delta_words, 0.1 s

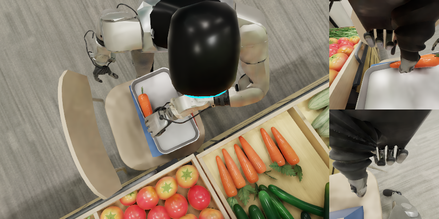R -233 1014 256, 57 78 -24, 82 -57 9, 72, tips -17 -65 142, -16 -158 135, 5 -90 98, 16 -93 90, 31 -98 80. L -20 872 56, 11 99 -5, -88 8 -47, 47, tips -19 77 139, -18 138 134, -3 95 93, 11 100 86, 25 101 78. Camera 1159, 0 99 11, 100 0 0

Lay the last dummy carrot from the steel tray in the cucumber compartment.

R right 0t500500500 L left 27 down 10 away 8 tipaway 2 cw 7 tipright 4 open 3t500501500i500499500m500500500
